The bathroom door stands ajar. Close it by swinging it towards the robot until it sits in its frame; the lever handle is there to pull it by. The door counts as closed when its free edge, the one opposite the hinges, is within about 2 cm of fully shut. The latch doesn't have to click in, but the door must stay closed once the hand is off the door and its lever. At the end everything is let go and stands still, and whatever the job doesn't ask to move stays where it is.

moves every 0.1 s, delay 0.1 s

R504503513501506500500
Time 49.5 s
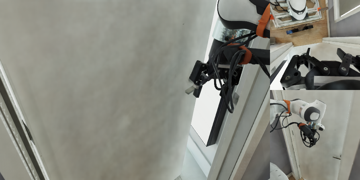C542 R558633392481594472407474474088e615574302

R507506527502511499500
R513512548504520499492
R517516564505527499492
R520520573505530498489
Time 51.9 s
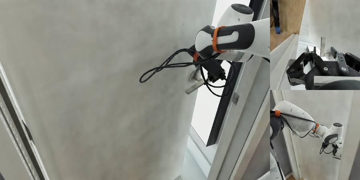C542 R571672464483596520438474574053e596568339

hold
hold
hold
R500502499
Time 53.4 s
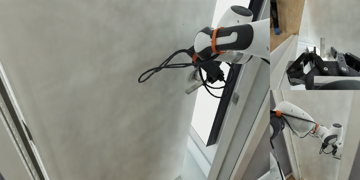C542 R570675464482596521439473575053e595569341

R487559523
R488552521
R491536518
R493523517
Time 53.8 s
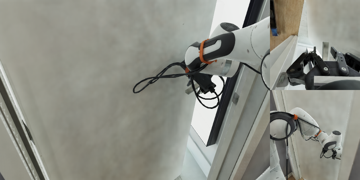C542 R567694468483597520440474575053e591572353

R494511515501498500460
R495505512502498500460
R496502510502498500460
R498503508501498499460
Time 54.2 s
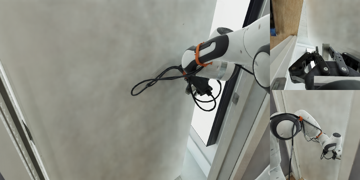C542 R565696470482596521440473575030e590573356

R500507506501497498470
R500509507502496497473
R500509507502496497473
R500509507502497498473
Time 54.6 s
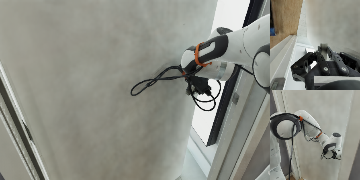C542 R565696470482596521439473574027e590573357

R500508506501497498490
R500508506501498498490
R500508506501498498490
R500508506501498498490
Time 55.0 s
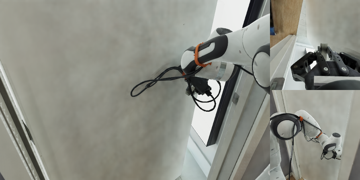C542 R565696470483596521438472574027e590573357

R501507505
R501507505
R504510502
R508514499500498497490
R512519494501498495490
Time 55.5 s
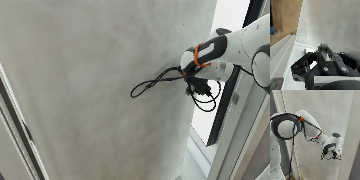C542 R565697470483596522438472573027e590573357

R516523489501498494490
R522526482501499493490
R527528476500500493490
R532529468499502493490
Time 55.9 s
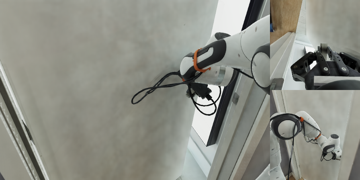C542 R567700469486596525435472570028e589573357

R536528462498503493490
R539527456497505493490
R540526452497506494490
R540525449497506494490
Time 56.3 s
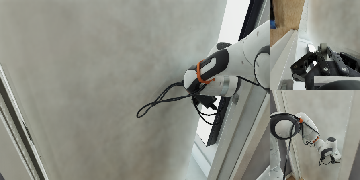C542 R573705461492596526434475571028e591572354

R539524448497507494490
R538523447497507495490
R536523447497507495490
R534522447497507496490
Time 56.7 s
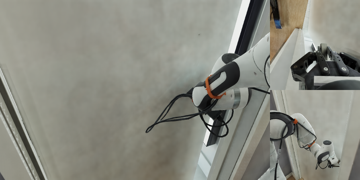C542 R581708450497596527436477574028e594570348

R533522447496508496490
R531521448496508497490
R530521449495508497490
R528521452495507498490
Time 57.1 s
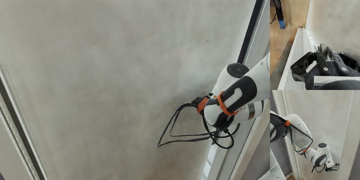C542 R585709441500596528439478576028e597569342

R526520455495507498490
R523519460495506498490
R521518463495506498490
R519518468495505499490
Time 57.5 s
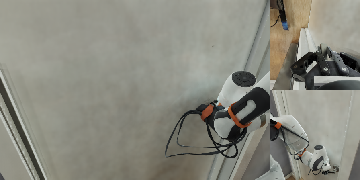C542 R588710432502596528442478579028e599568336

R518518472495505499490
R517518474495504499490
R516518476495504498490
R516517476495504498490
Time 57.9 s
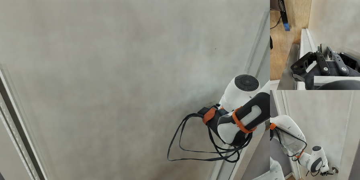C542 R589710428503596529444478580028e600568333

R516517476494504498490
R516517475494504499490
R517517473494504499490
R517517473494504499490
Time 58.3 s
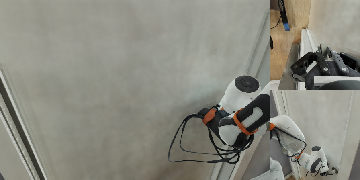C542 R589710428503596529445477580028e600568332

R517518474494504498490
R517518474493504498490
R517518474493504498490
R517518474493504498490
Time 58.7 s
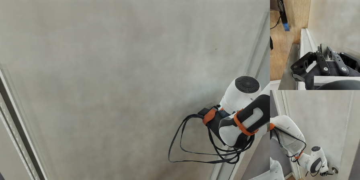C542 R589710428503595530445477580028e600568332

R517518474493504498490
R517518474493504498490
R517518474493504498490
R512511478494504500490
R507505483495505501490
R500494486496506504490
R493483490496507507490
R491475490496508510490
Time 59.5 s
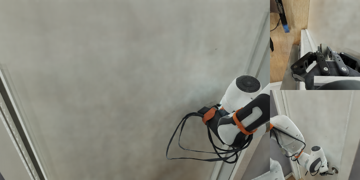C542 R588709428500596529450475583028e601568329

R490467491497509512490
R492466493497508511490
R495466494498506510490
R498472496498504508526
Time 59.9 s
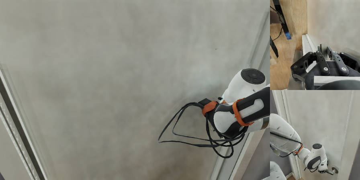C542 R585702426493596526460474588028e606568322

R500478498499502506525
R502482499499501504526
R502486498499500502518
R501480494499499501509
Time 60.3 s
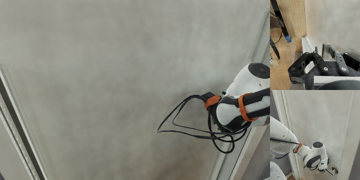C542 R585698426490596526464472589049e609569316

R502473492
R505458488
R507446486
R508445486
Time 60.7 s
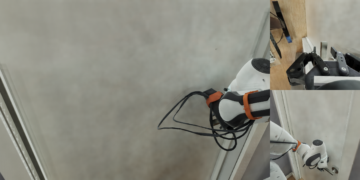C542 R585692424489596525464473589054e612571309

R508449486
R507463488
R506475491e512514475
R506486494e509509487
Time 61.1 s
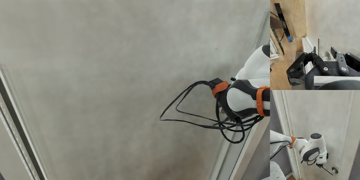C542 R586678421488596527464471588054e615577295

R506492496
R505496497
R505497498
R505497498
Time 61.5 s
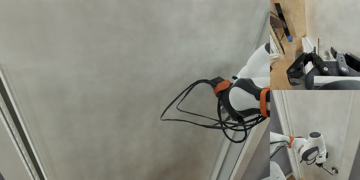C542 R586677421488596527463471588054e616578292

R505497498
R503496499
R501496500
R499497500
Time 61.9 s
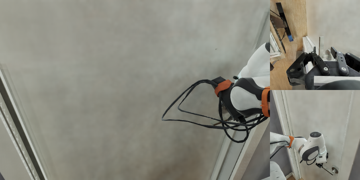C542 R587677420489596526463472589054e617578292

hold
hold
hold
hold
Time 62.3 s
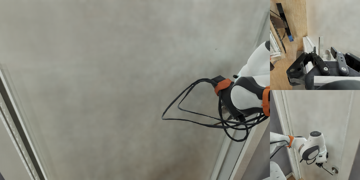C542 R587676420489596525463472589054e617578292

hold
hold
hold
hold
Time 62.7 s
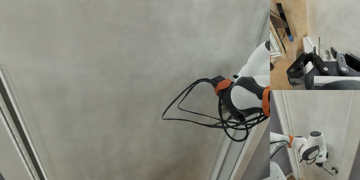C542 R587676420489596525463472589054e617578292

hold
hold
hold
hold
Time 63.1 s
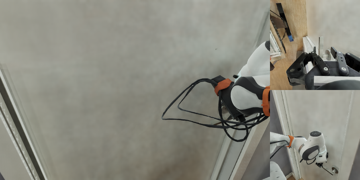C542 R587676420489596525463472589054e617578292

hold
hold
hold
hold
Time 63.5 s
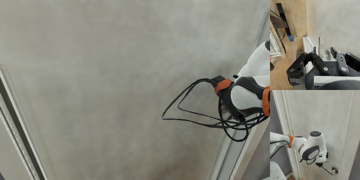C542 R587676420489596525463472589054e617578292

done
